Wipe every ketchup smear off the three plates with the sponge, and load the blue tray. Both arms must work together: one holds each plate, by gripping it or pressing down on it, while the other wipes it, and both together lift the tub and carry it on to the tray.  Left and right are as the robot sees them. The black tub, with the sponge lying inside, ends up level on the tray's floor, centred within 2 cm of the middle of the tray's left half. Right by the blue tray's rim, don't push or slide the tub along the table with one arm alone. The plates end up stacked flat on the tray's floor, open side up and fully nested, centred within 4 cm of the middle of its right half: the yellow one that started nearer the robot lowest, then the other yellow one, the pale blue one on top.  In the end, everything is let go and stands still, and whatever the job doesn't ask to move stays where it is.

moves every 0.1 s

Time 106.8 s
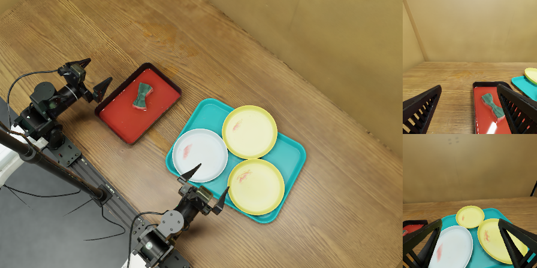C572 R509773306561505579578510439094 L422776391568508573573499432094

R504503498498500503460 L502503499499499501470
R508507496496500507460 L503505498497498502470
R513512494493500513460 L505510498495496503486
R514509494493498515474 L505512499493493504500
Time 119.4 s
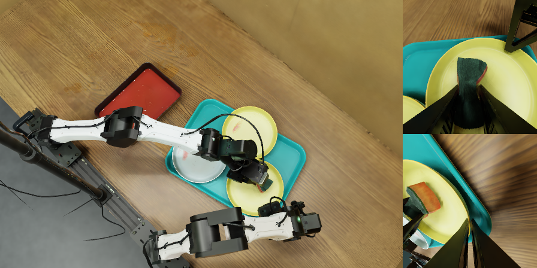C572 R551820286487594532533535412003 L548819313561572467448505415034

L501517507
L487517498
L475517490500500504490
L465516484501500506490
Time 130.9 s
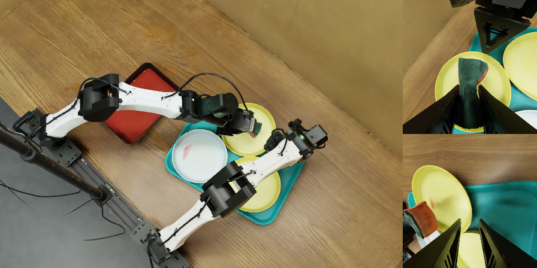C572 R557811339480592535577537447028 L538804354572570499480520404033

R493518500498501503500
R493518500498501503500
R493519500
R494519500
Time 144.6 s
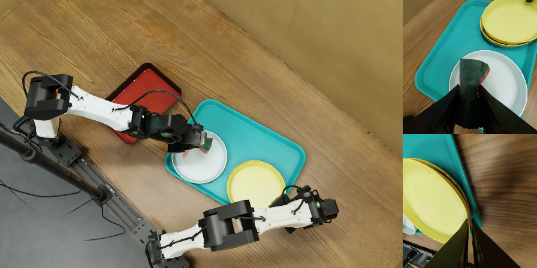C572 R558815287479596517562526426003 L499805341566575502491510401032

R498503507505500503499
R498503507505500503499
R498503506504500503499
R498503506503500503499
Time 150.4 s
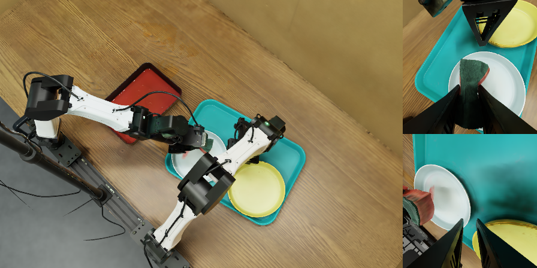C572 R523811329464593503593536494022 L500805340566575502490510401032

R495513500499500500508
R494514499
R492516496
R492517494
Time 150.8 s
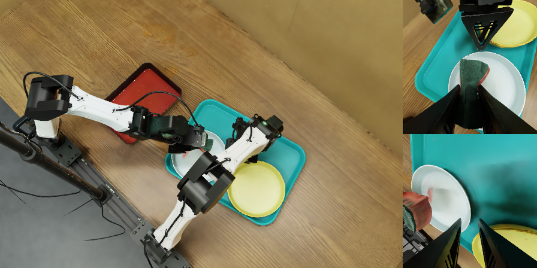C572 R522813330465594503593535496027 L500805340566575502490510401032

R492517494
R491516495497501501500
R491515495497502501500
R492515495497502501500
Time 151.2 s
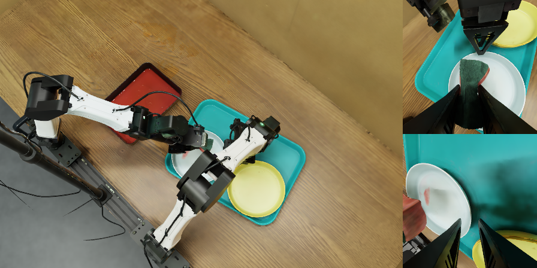C572 R521816330465594503594535497027 L500805340566575502490510401032

R493515494497502501500
R494512493497502501500
R494510493497502501500
R495508494498502501500
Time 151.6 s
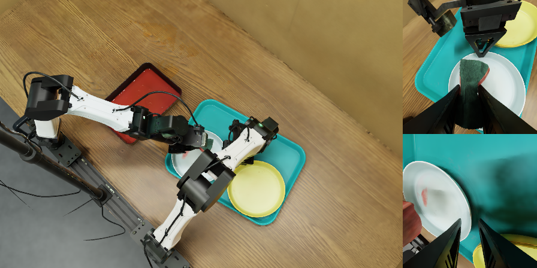C572 R520818330464593502593536496027 L500805340566575502490510401032

R496507494
R496506494
R496506495
R497504496
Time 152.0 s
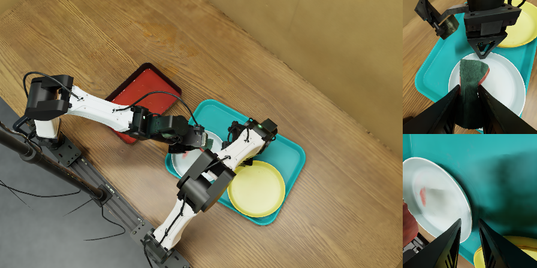C572 R519819329464593502593536495027 L500805340566575502490510401032

R499502498
hold
hold
hold
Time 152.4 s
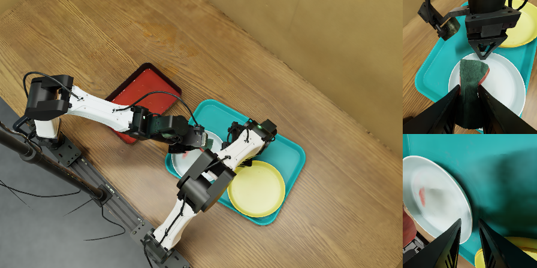C572 R519820329464593501593537494027 L499805340566575502490510401032

R501499500500500499473 L502501503500503501490
R501499500500500499473 L504502505501507501490
R501499500500500499493 L506508505501509501490
L508511506501509500490
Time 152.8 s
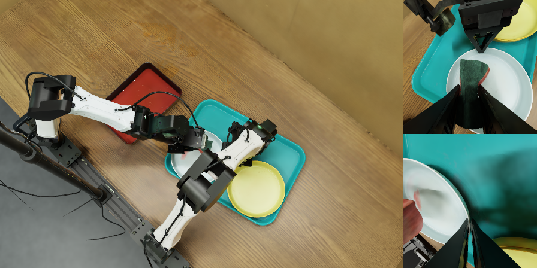C572 R519820329464593502593536494003 L499808340563578499485511402032

R501498502 L508521505500506499490
R503498505 L507529503500504497490
R504499506 L502524502500503499490
R504499507 L498523502
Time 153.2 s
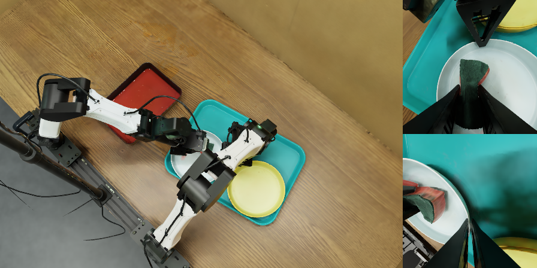C572 R519820329464593501593536493003 L500817340564577498482512402032

R504499507 L502515502
R504498506 L502513500
R504498507 L497515498
R503498507 L491513488
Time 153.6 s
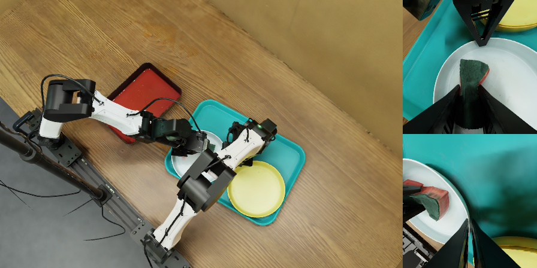C572 R520820329465594500594535493003 L501819340566575498482513402032

R502498507 L486511479
R502498506 L484511475499501503490
R502498505 L482510472498501504490
R501497504 L488510489497502504490
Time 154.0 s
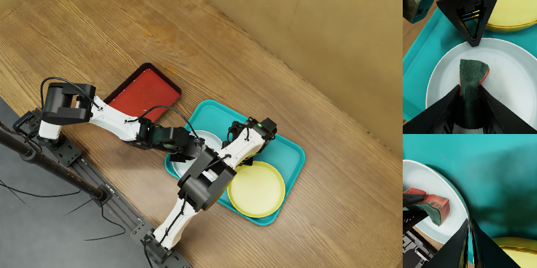C572 R520820329465594499593535493003 L500819336567574500484515402032

R501498504 L494510504497502504490
R501498504 L499510518497502504490
R500498503 L504510526498503504490
L506509528499502504490
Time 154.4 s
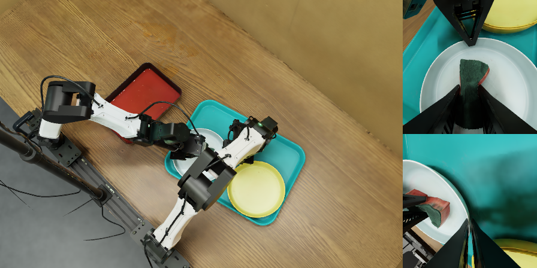C572 R521820331466594502594534494003 L501819338567574495481510402032

R499500498 L506510527501501503490
R498500497 L498510512502500503490
R498500497 L491510500503499503490
R498500497 L485510489503498503490
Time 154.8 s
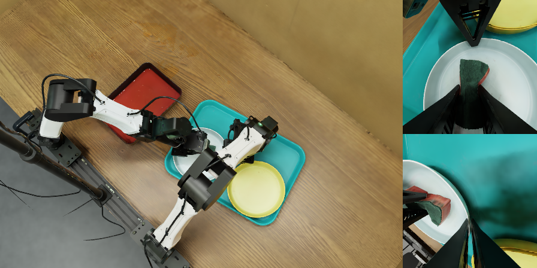C572 R521820331466594503594534494003 L502819339566574493480509403032

R498501497 L480510482503498503490
R498501497 L479510480501499504490
R498501498 L480510481499500504490
R499501499 L487511493498500505490
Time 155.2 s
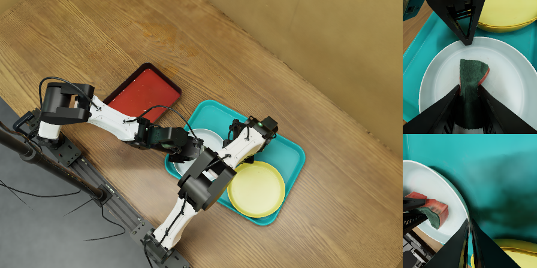C572 R521820331466594502594535496003 L499819335568574499483514403032

R499501499 L493509503498500505490
R499501499 L495498504498501504490
R498501499 L496486502498501503490
R498490499 L497465500498502502490
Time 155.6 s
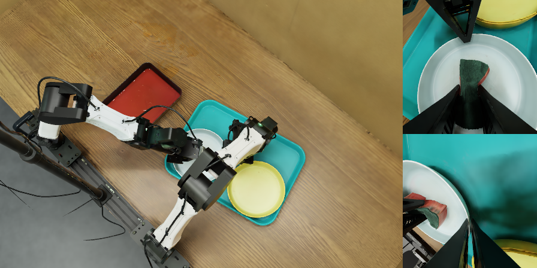C572 R520820331465593502593535495003 L497819335563577498481513403032

R500479499 L501445501
R502465500499500499499 L508431501498501496490
R508454504500500495499 L516421501498500492490
R512462508503500493499 L520433501498500489490
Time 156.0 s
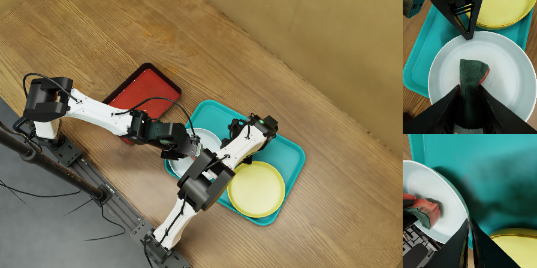C572 R518813329460592499591540492003 L494807335557582498479512403032

R512474507504499492499 L519450501498500489490
R509485504502499494499 L513469502498500492490
R508489502501499495499 L510476502498500494490
R508489502501499495499 L511475502498500493490
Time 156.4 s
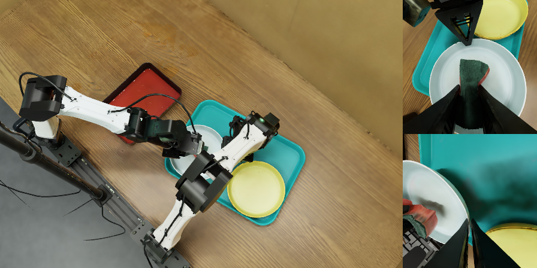C572 R518810330461592501592539492003 L495803335560580497480512403032

R508489502501498495499 L511475502498500493490
R507491501501499495499 L510476502498500494490
R506493500500499495499 L508480501499500495490
R504496499500499497499 L504489500499500497490
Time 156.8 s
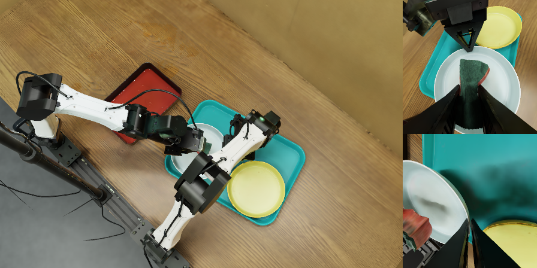C572 R520808331464593502593536493003 L498797335564577496481512403032

R503499499
L499502500
L499502500
L499502500
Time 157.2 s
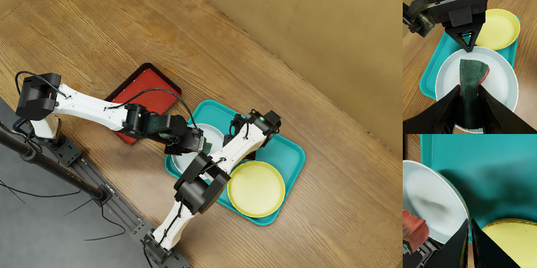C572 R520808330465594501593535493003 L498796335564576496481511403032

L499502501
L499502501
L499502500
L499502500
L499502500
L499502500
L499502500
L499502500
L499502500
L499502500
L499502500
L499502500
R505501494499503500499 L490502506500496500490
R511500488499506500499 L482502513501493500490
R518500480499510500499 L472501521501488500490
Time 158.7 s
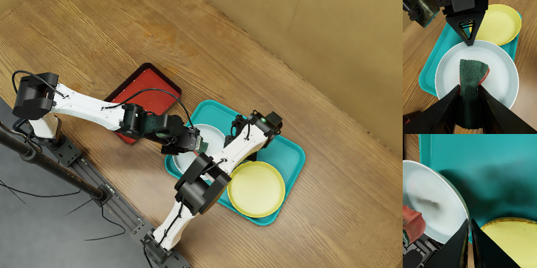C572 R521808330465594502593535492003 L495797335563577496482510402031

R523500473499513500499 L469497528501485499490
R521500473499513500499 L470497529501484499490
R519501472498513500499 L469499530501483499490
R518503471498513501499 L467502531502483499490
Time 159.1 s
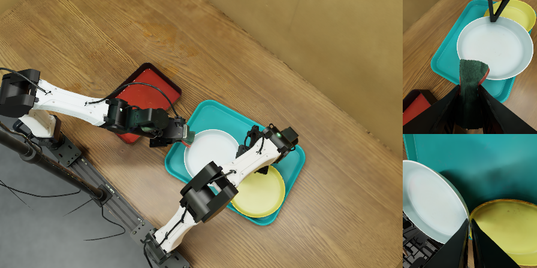C572 R531807321466594507591534479003 L484796344564577506497510401031

R519504470498514501499 L465503532502483500490
R520504469497515501499 L465503532502482500490
R520503469497515501499 L465505532502482500490
R520503471498514501499 L463508531502482501490
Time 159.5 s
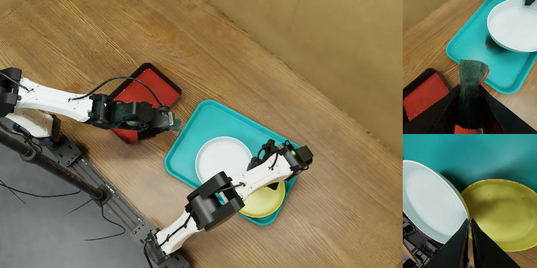C572 R538807313467594511588534466003 L474796352563576516511511401031

R522503470498514501499 L462511531502482501490
R523503471498515501499 L462512531502482501490
R524503473497514501499 L463512531502483501490
R524505473497514501499 L463513530502483502490
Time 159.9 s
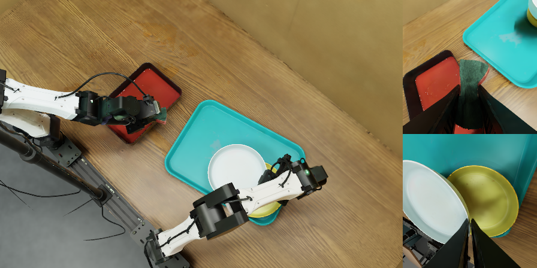C572 R548805303471594516581533452003 L461799362559576528530511405031

R523509473497514502499 L463515530502483502490
R522512472497515504499 L463516529502483502490
R521513472497514504499 L463518529502483502490
R521512474497514504499 L464519529502484502490
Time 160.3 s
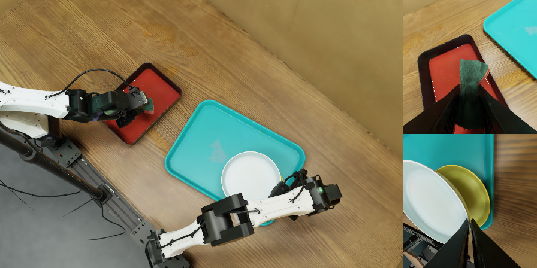C572 R557804294474595520574532441003 L449803371553576537545512412031

R513512483497510504499 L475514521502488501490
R507516489497507504499 L485520515502492501490
R503519492498505504499 L492524512501495501490
R502520494498504504499 L490528510501495504490
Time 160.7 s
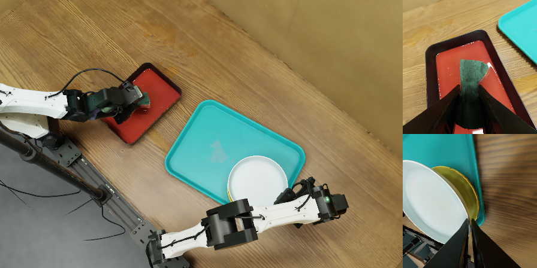C572 R559805290475595521569533436003 L446807376552574542553511416031

R500521497498503503499 L491530506500497506490
R499522497498503503499 L495525504501499504490
R498523497498502504499 L495523504501499504490
R494524496498502506499 L493522503501499505490
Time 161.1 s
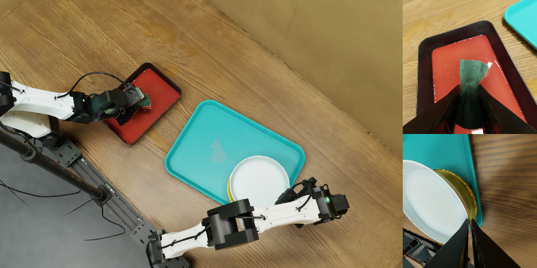C572 R561806291477595521569532435003 L446812377552574543554510417031

R493525496498502506499 L494520503501499505490
R494525496498502505499 L494518503501500505490
R493525496498502506499 L494517503501500505490
R492525495498502506499 L493518502501500505490
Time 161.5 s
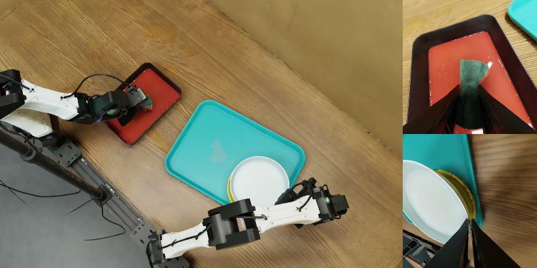C572 R561808291477595521569532435003 L447816377551574543555511417031

R492524495498502506499 L493517501500500504490
R492522495498502506499 L492514501500500505490
R492521496498502506499 L493511500500500505490
R493520496498502505499 L494509500501501504490
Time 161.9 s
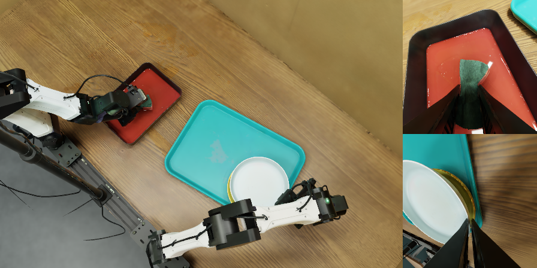C572 R561809290477595521569532435003 L447818378550575543555511417031

R492520496498502505499 L494509500501500504490
R492520496498502506499 L494509500501500504490
R493516496498502505499 L494507500500500503490
R497509498498501503499 L496503500
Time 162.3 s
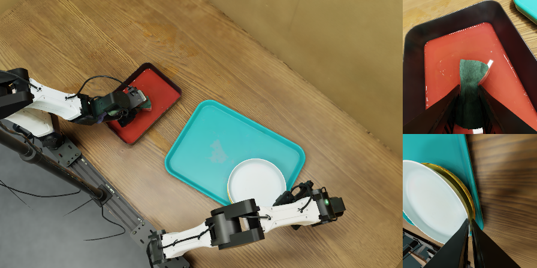C572 R559813290472594520567534434003 L446820377549576543554512417031

R499503499 L498502501
L498501501
hold
hold
hold
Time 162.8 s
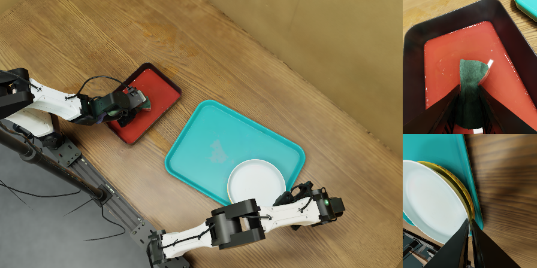C572 R559814289472594520566534433003 L445820377548576543554512417031

R500500501500500500519 L499500501501500500520
R501500501500500500519 L500500501501500500520
R501500500500500500512 L500500500500500500517
hold
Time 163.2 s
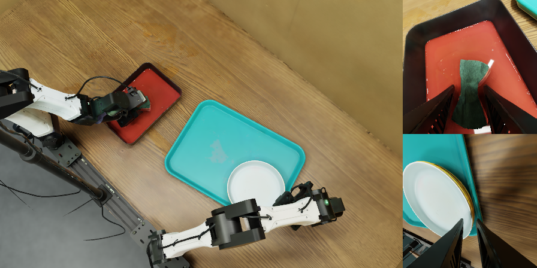C572 R559814289472594519566534433020 L445820378548576544554513417050

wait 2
R504489498 L500497499
R507479496 L500495499
R507477499501500497500 L500491499
R506481501501500495500 L502485499
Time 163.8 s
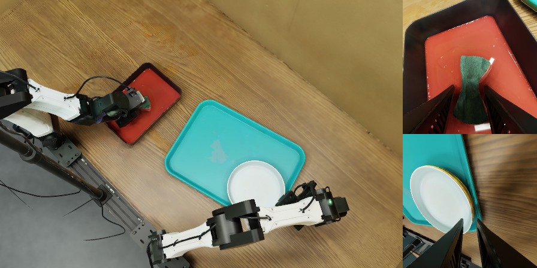C572 R561810289472594520566533433020 L443820377546578543554514417050

R495488514501500491500 L504480499
R487488526501500485500 L506477499501500496500
R477486535501501483500 L509474499501500496500
R473484540500501482500 L511472500501500495500
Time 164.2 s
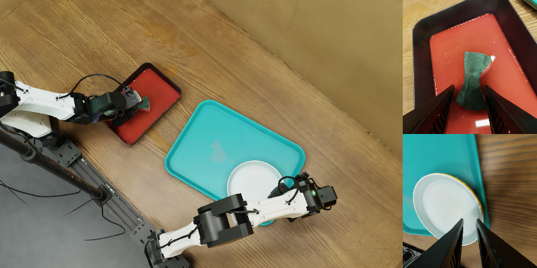C572 R558810297487597521571524434020 L441817376544579542553515417050

R475487534500503484500 L513472501501499494500
R475492529499504486500 L512471500501499494500
R477496527499505486500 L511470499501499494500
R482507521499505489500 L511470499501500493500
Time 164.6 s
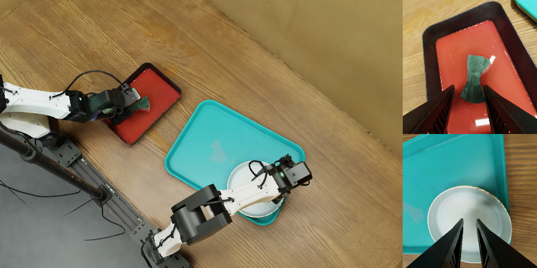C572 R551811310503597523574513434020 L440813376544579543554515417050

R488515513498505492500 L511470499501499493500
R495519507498504496500 L509474499500499495500
R499517506498503498500 L508476499499499495500
R503512515 L507478500498499495500
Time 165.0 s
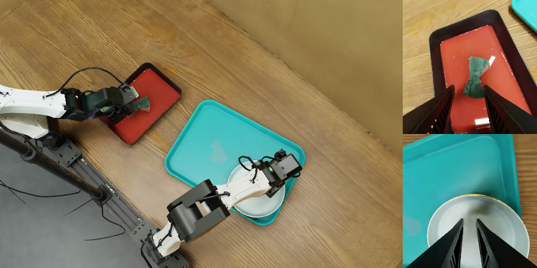C572 R550816314509597523573509432020 L439809376543580543554515417050

R504510521 L506480500498499495500
R510501528 L506481499497499495500
R514493530 L504483500495498495500
R513494528 L503484500494497495500
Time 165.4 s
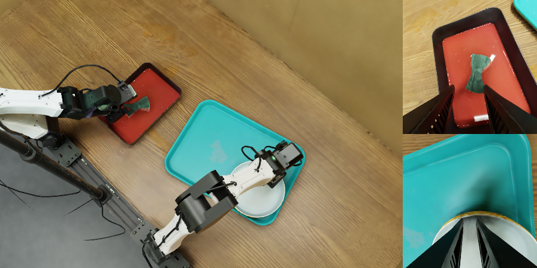C572 R553818322508597522573509432020 L437808376541581542556514418050

R513494528 L502485500494497496500
R513495530 L502486500493497496500
R512495530 L501486500493497496500
R508489522 L501487500492497495500
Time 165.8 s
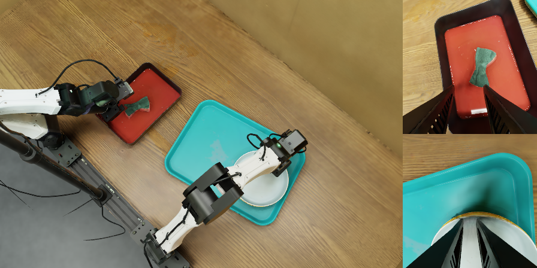C572 R557818330508597521573509432020 L433808376536585538559511420050

R505484513 L501487500492498495500
R502473505 L501487500492498496500
R501465502 L501487499492498496500
R495467504 L501487499493498496500
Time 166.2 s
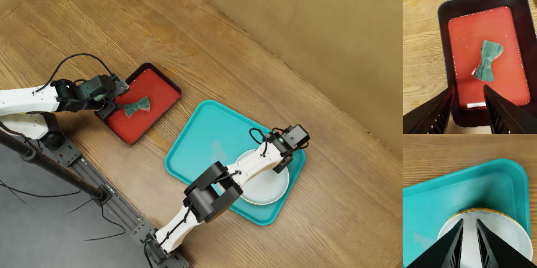C572 R556814331505598519572509431020 L428809377532589533563506423050

R493468509503499496500 L501488500493499496500
R481469517504499495500 L502488500493499496500
R470471522504499495500 L502487500494499496500
R467477520503500496500 L504487500495500496500
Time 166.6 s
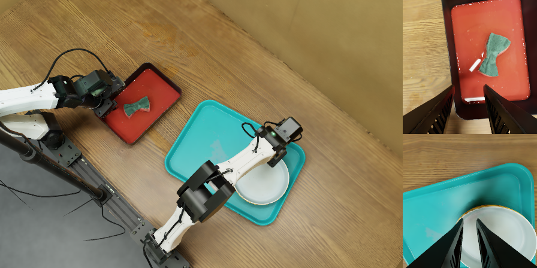C572 R550809336506598521574510433020 L425809377529592528567502425050

R466483519503501497500 L505487500496501495500
R466486517503502497500 L505487501496501495500
R463485517503502497500 L504488501496501496500
R472484513503502496500 L506487501497501496500
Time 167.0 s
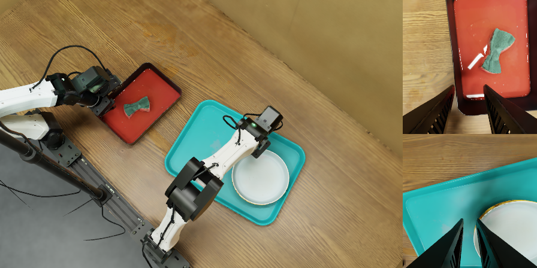C572 R538808343506597523574511434020 L423810377528593524568498427050

R473484513503502496500 L506487501497501496500
R471486514503503496500 L504488501497500497500
R464487517503502497500 L503489501496500497500
R472487513503502497500 L505489501497501496500
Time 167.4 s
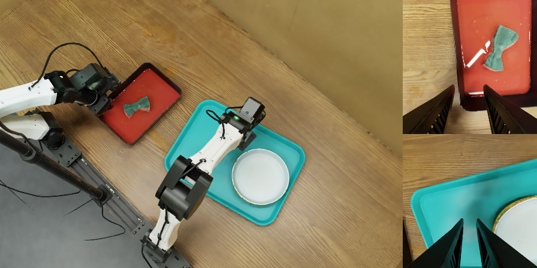C572 R527807349507597524575511434020 L421809377526594521570497429050

R473487512503503497500 L505489501497501496500
R471487513503503496500 L504490501497501497500
R464488517503502496500 L503490502496500497500
R472488513503502497500 L505489502497500497500
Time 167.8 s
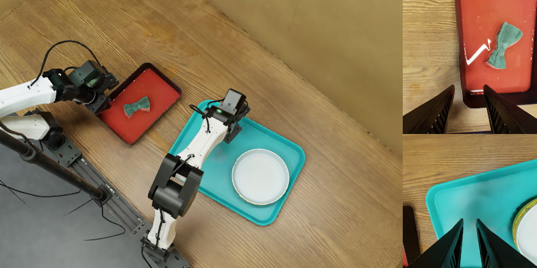C572 R517807354507596525575511435020 L419810377525595518571495430050

R474489512503503497500 L505490501497501497500
R473490513504504496500 L504490501496501497500
R466491517504503496500 L502491502496500498500
R473490511503502497500 L505490502497501497500
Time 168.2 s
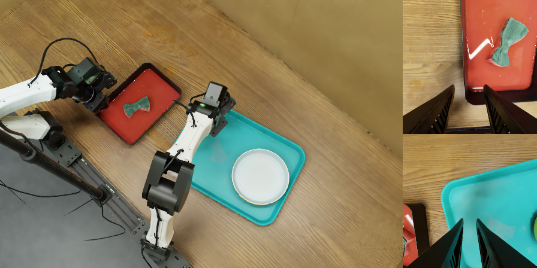C572 R506808360508596527575512435020 L417810377523596515573493432050

R475491511503503497500 L505490502497501497500
R474493514504503497500 L503490502496500497500
R466495518504502497500 L502491502496500497500
R474496513503502497500 L505491502497501497500
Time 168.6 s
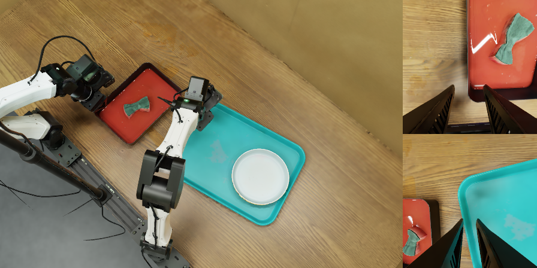C572 R496807365509595529575513436020 L414810377521597511574491434050

R475499513502503497500 L505491502498501497500
R476501516502504497500 L505490502497501497500
R472502519503503497500 L504491502497500497500
R476499520504502497500 L505491503498501496500
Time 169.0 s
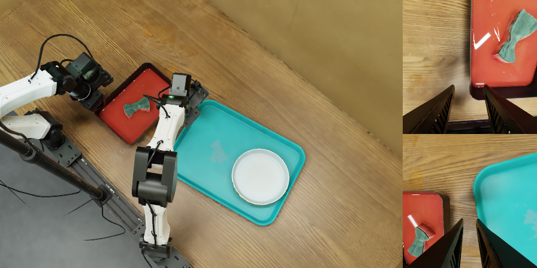C572 R486810368509595529575513435020 L413810377520598509575490435050

R482495518504503497500 L506491502498501496500
R487494516504503497500 L506490502498501497500
R488495515504502497500 L506490502498501497500
R490495513503502497500 L507490503499501496500
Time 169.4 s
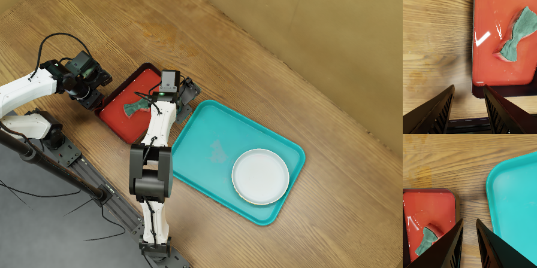C572 R481810371510595530575513435020 L412810377520598507576489435050

R492495512503502497500 L507491503499501496500
R493494511503502497500 L507491502499501496500
R494494510503501497500 L507491502499501497500
R494495510503501497500 L507491502500501497500
